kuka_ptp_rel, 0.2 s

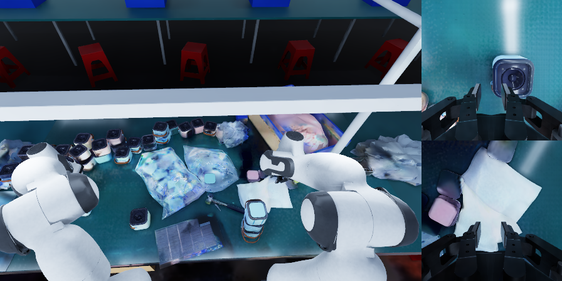R joints -13 3 6 -138 0 140 10, 488 -358 164, 0 0 -100, -88 -48 0, 30. L joints 19 20 17 -118 -9 138 91, 483 649 146, 2 1 -100, -100 8 -2, 30. Camera -61 11 1114, 65 -4 -76, -5 -100 1

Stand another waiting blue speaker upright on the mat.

R: PTP_REL {A1 -0.44, A2 0.01, A3 0.43, A4 -0.02, A5 -0.04, A6 0.04, A7 0.03}
R: GRIP(30.5)
L: PTP_REL {A1 0.29, A2 0.38, A3 -0.06, A4 0.63, A5 -0.09, A6 -0.30, A7 0.92}
L: GRIP(30.0)
